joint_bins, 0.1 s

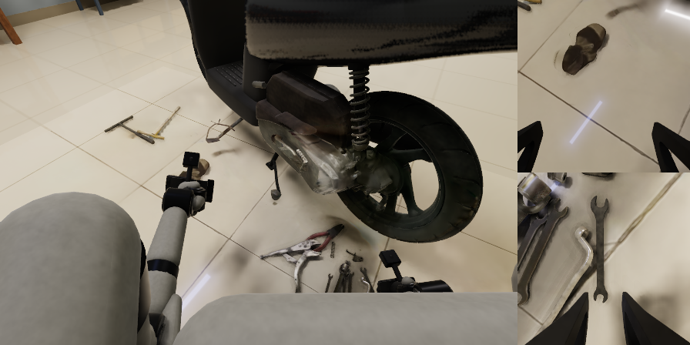R joints 29 30 4 -100 7 41 -14, 339 -307 63, 37 5 -93, 15 -99 0, 27. L joints 6 13 1 -98 1 38 0, 597 275 254, 76 11 -64, 0 -98 -18, 89. Torso joints 137. Base. Camera 63 61 865, 69 1 -72, 0 -100 -1

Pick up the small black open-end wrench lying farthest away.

128 128 128 127 128 128 128 77 128 128 128 128 128 128 128 252 126 128 128 128
